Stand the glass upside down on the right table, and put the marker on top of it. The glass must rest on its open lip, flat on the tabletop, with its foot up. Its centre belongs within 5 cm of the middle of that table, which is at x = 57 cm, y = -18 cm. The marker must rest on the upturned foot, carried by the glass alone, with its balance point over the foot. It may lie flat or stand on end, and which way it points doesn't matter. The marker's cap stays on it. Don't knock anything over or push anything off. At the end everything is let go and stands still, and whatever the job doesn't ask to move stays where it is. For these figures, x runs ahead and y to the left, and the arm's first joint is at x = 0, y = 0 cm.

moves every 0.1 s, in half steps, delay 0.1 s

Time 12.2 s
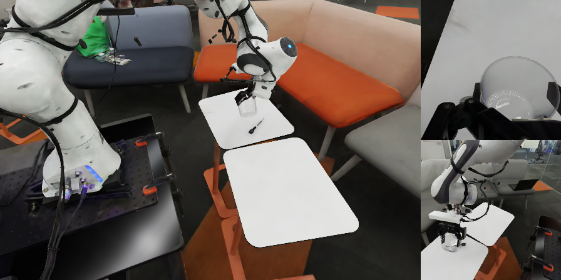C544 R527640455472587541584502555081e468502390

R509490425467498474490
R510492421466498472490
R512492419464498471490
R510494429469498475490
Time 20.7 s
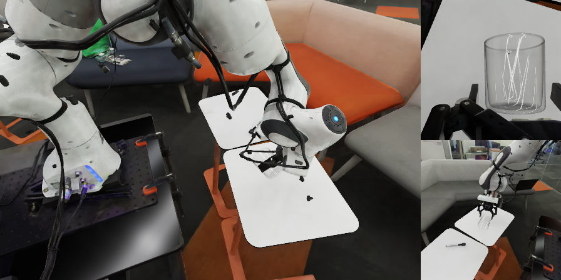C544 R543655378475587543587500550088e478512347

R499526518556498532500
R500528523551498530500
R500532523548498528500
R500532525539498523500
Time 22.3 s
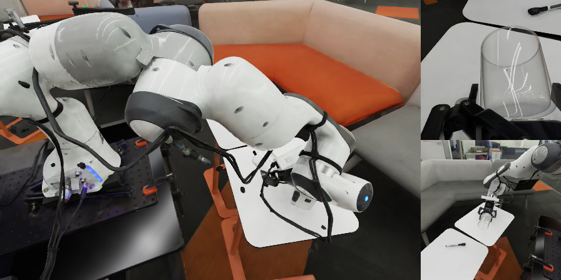C544 R543661381459556572587499550088e481542336

R500498494
R500498494
R499498496
hold
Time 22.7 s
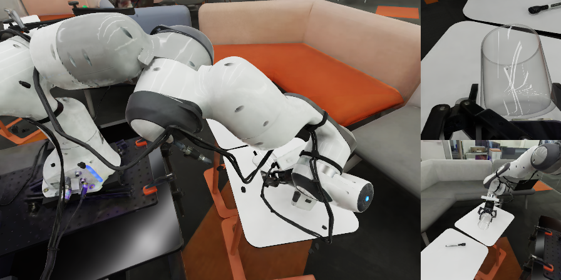C544 R543661381459557571586500550088e481543337

hold
hold
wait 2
R497498500499500501467
R497498500499500499467
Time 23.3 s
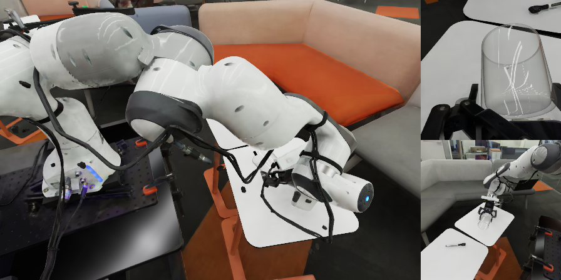C544 R543661381459557571586500550087e481543337

R497498500499500499470
R499498499499500499477
R499498499499500499477
R500498500499500499477
hold
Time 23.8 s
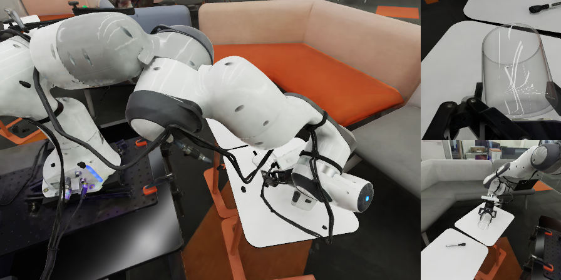C544 R543661380459557571586500550078e481542337

hold
hold
hold
R503480497494498497490
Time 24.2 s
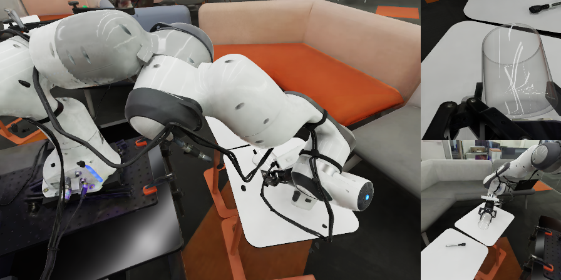C544 R543661381459558571586500550078e481540337

R503460494490498493490
R507438487477494486490
R507422482464492479490
R504424476454488475490
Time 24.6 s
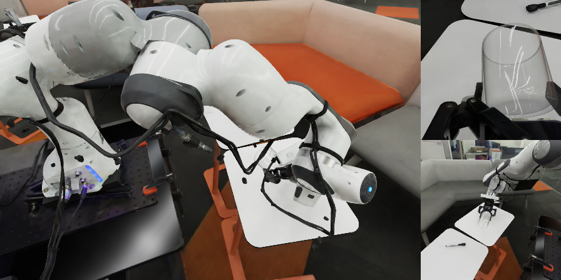C544 R546657380462563568587499550078e481534338

R495432473450486474490
R491448472447486474490
R488462472449486472490
R490474473449488472490
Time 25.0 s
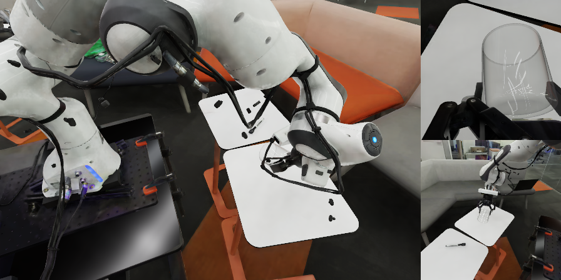C544 R549648376470582549584498554078e478514345

R491478475450488471490
R495482476451488470490
R498482479451486470490
R501486482453486468490
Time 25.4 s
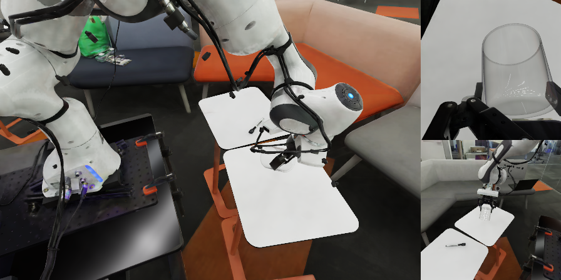C544 R550645372483595526581499558078e474502354

R503486486453486468490
R505490489454488467490
R506494491454486467490
R508498494457486467490
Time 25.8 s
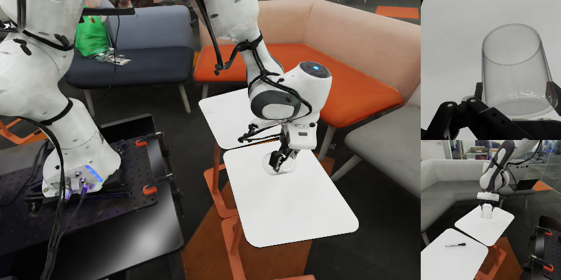C544 R551643367502600499578499562078e469495367

R508502497457486467490
R510510498458486465490
R511518500457486464490
R514536503458484465490
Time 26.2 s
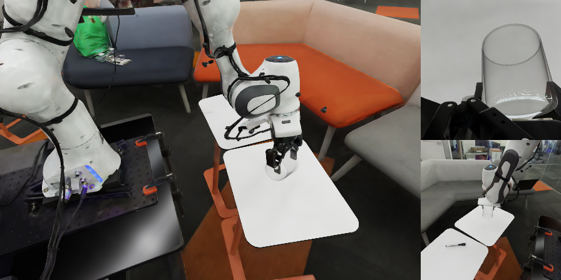C544 R552641364518596480577499564078e466495382

R518548504460484469490
R523556505466484475490
R526556505473484482490
R526554505480486489490
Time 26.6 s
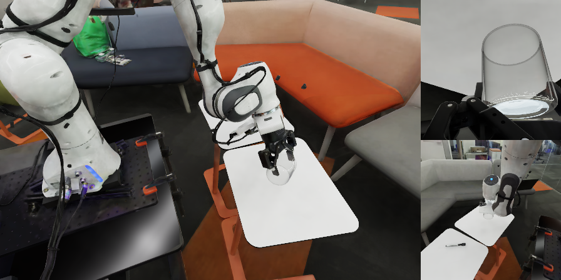C544 R551643363533588466574498567078e461503402

R524550504484488493490
R524546507487490493490
R524546512489490495490
R523544517490490496490
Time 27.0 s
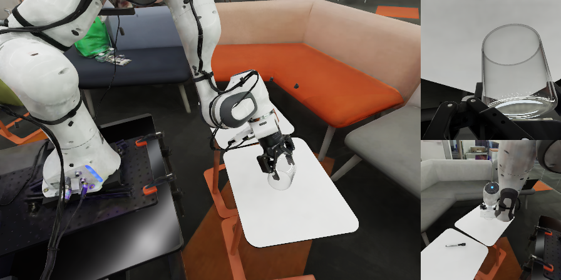C544 R552647361539583461573498568078e460511410

R520542520492490500490
R519538521493490502490
R519534521493490502490
R517532520496492501490
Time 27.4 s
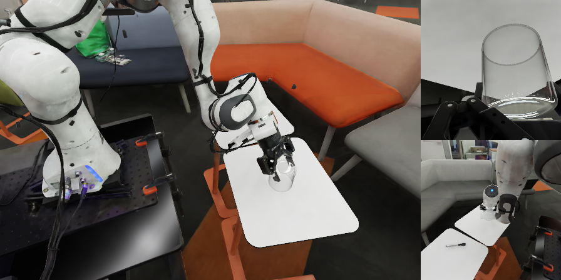C544 R552648361540582459573498568078e459514412

R516532521496492501490
R513530518496492501490
R507526513497494503490
R503520508
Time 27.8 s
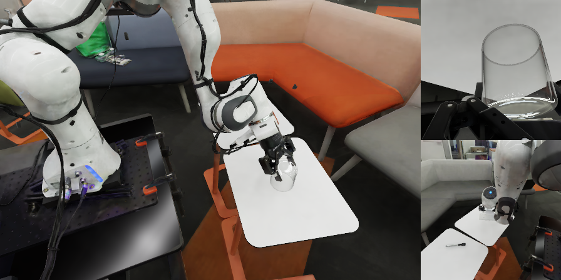C544 R554651363542581459570500571078e459517414

R499510504
hold
R497496500
R499494499
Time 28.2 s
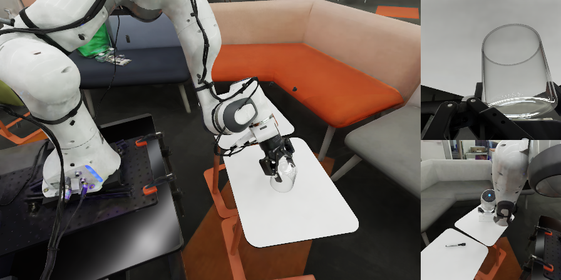C544 R555653364542581459570501572078e460520414

R497494497
R497494500
R496496501
R496496504
R496496504
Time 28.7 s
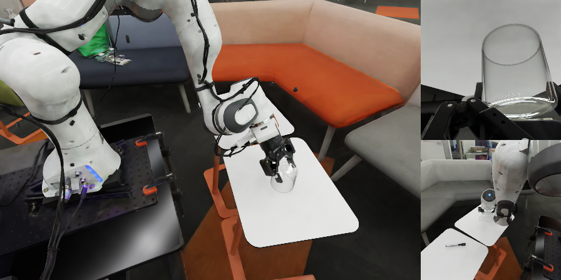C544 R555652363542581459570500571078e460519414

R494496503
R494498500
R493500499
R493500496
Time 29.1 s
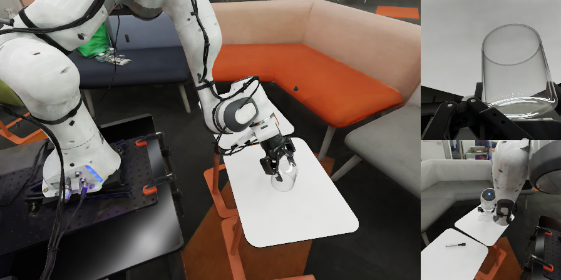C544 R555652364541582459570499571078e460519413

R494500497
R497500497
hold
hold
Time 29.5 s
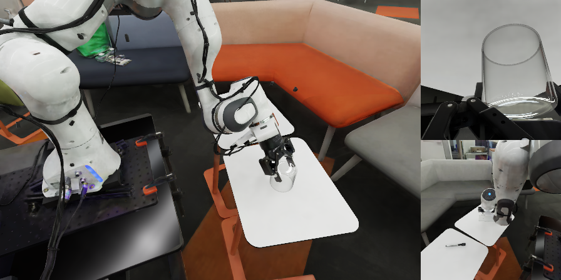C544 R554652364541582459570500571078e460518413

hold
R501504501
R503510503
R503512503
R503514500
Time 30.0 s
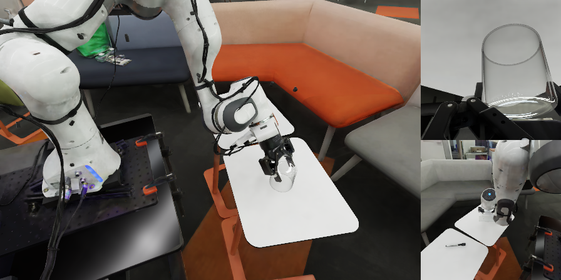C544 R554652364541582459570501571078e460518413

R504512499
R504512496
R506510494499500499514
R507510496499500499510
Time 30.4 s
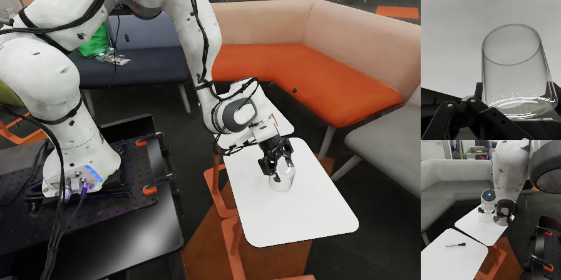C544 R553653364540582460570501571078e460518413

R507510496499500499510
R507510496
R507510496
R507510498
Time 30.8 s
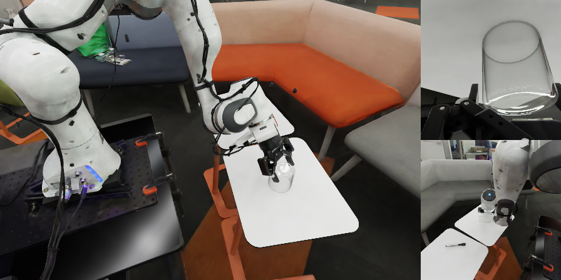C544 R553653364540582460570501571088e460519413

R507508498
R506508500
R504506499
hold
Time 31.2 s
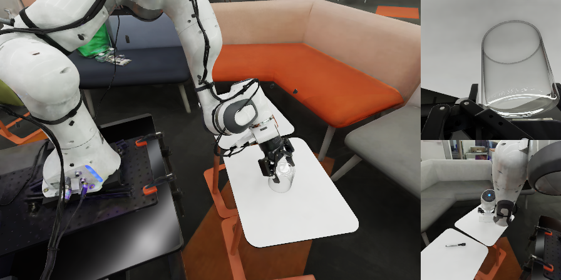C544 R554654364540582459570501572088e460520413

hold
R494488503
R486478506
R473460510
R461442518
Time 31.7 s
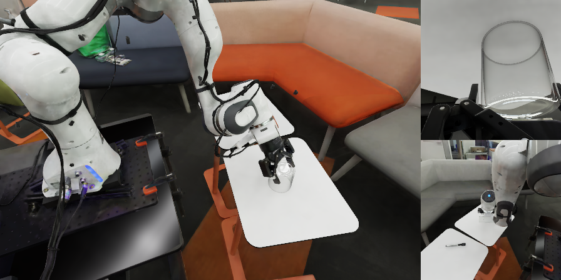C544 R554654364540582459570502572088e460520414

R447416529
R434396539
R436406555507488504500
R439422563510474510500
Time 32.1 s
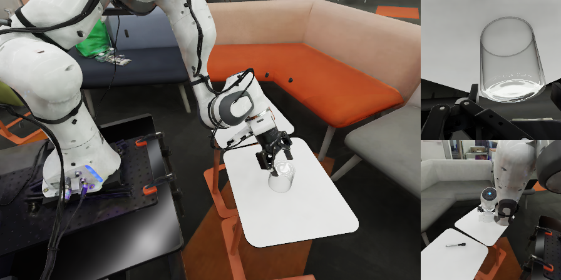C544 R552646367543581459569501573088e455514416

R449442567513462515500
R459452568513454518500
R466460573514450520500
R471464578514448520500
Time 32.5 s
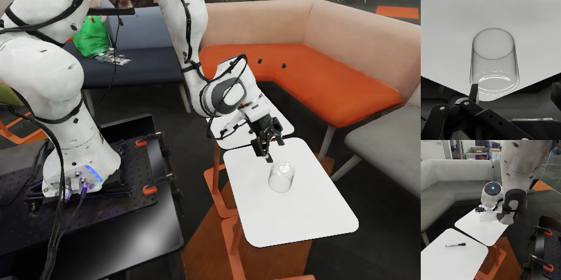C544 R547640377544584469555502583088e452504413

R474468581514446520495
R476468582513446521495
R477470584512446520495
R481470585509446520500
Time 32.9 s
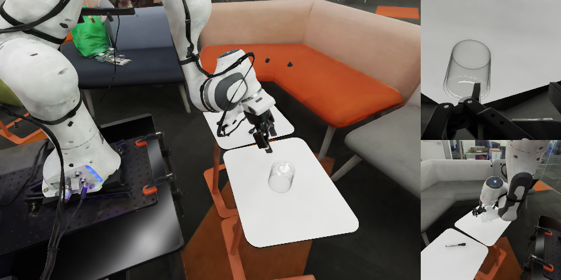C544 R545638390541590486529501596083e456495400

R486474584506446520500
R487478582503446520500
R488482581500448520494
R490484577499448518494
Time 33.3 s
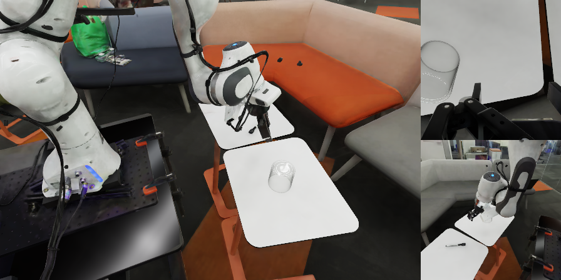C544 R544637403534594499504499600081e460490387

R487490577496446518494
R487496577495446520500
R487502577493446518495
R488508578493446518500
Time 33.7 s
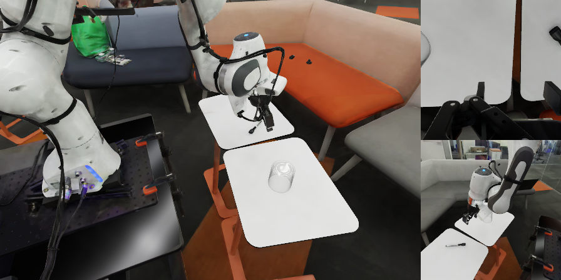C544 R544636415524597506478499598074e464490376

R490520579492446517495
R490532582490446519500
R491542584490446519500
R493546585490446519500
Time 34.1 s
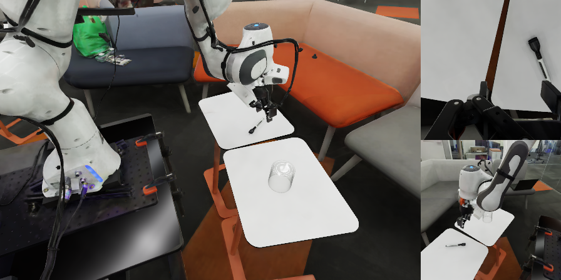C544 R543636425516599506457501590069e467492373

R493552582492450517496
R494552575492454517500
R494550561492462514500
R495548551493468510500
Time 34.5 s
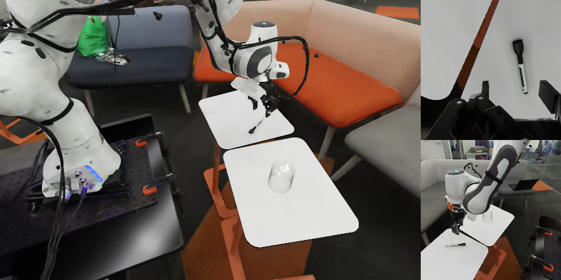C544 R543641437506600505435500576065e472500375

R494544541494474509500
R491540535493478507500
R491534530493482507500
R490530527493484504500
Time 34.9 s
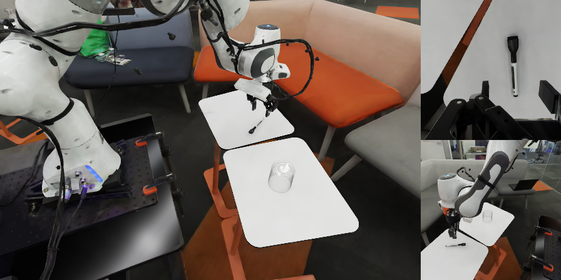C544 R543645441503600504428499569065e474506376

R490528524493484504500
R489528523494486503500
R488528521494486503500
R488524519494488503500
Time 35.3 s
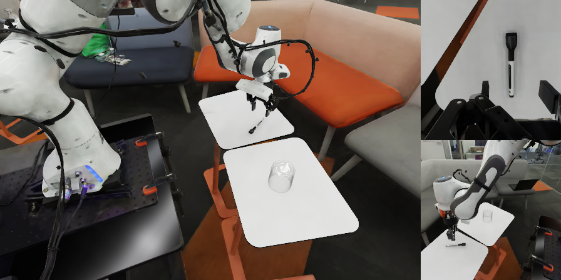C544 R543647444501600502424499565065e475509378

R487520513494490503500
R487516510494492503500
R487514507496494501500
R486514506496494501500
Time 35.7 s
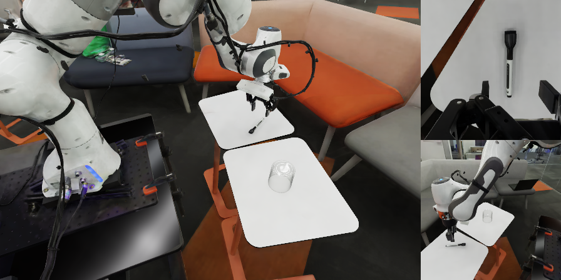C544 R544648445500600502423499564065e476511379

R486514506496494501500
R487512504496494501500
R494508503
R500504500
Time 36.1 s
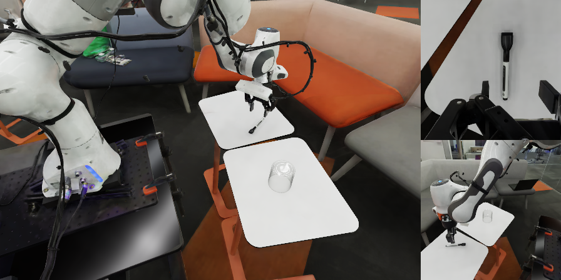C544 R542650446499600501421499562065e476511380

R504502496
R504500493
R503500494
hold
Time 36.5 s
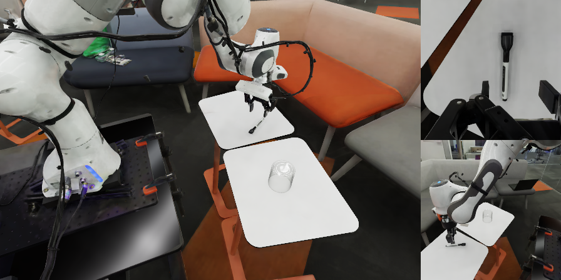C544 R542650446499600500421499561065e476512381

hold
hold
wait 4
R500526500500500500480
R500548500501500499480
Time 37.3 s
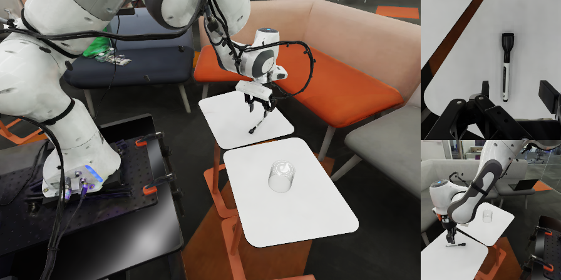C544 R542650445499600500421500561062e476513381

R500556503501500499483
R503562508501500499483
R506558511503502497491
R507552513504502499493
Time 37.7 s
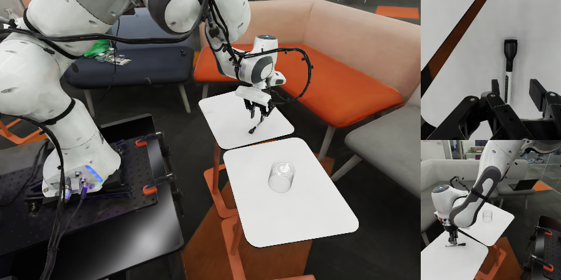C544 R541657444499600498420500560039e477516382

R507544513
R509536511
R509530511
R507524510
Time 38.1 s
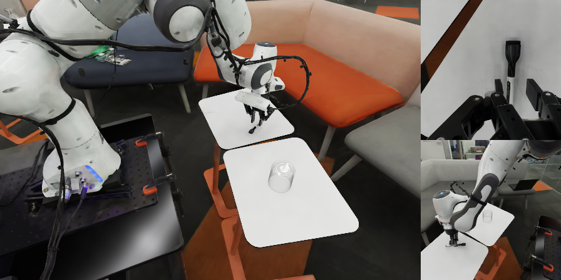C544 R541663445498600498420500561036e478520384

R507524510
R506524508
R506526508
R506522508
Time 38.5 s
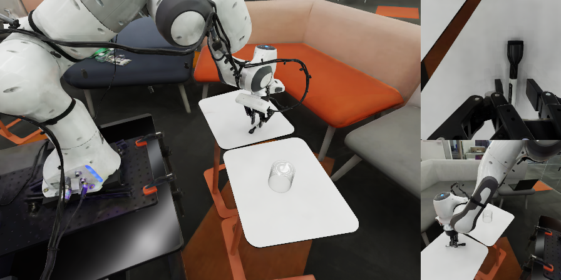C544 R541665445498600498421500561036e478522384

R504516510
R504512510
R504508510
R504508507
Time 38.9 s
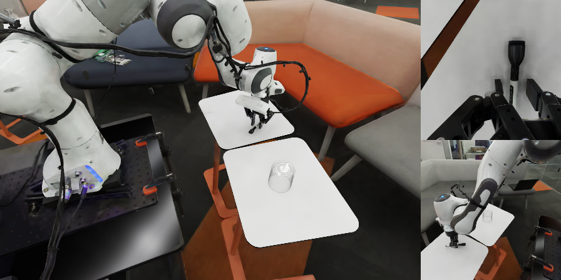C544 R541666445498600498421500561036e479524384

R504508507
R503508506
R501506504
hold
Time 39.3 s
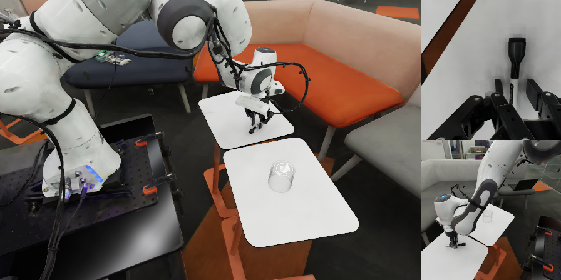C544 R542667446499600500421500561036e479524384

hold
hold
hold
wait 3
R499498499500500500465
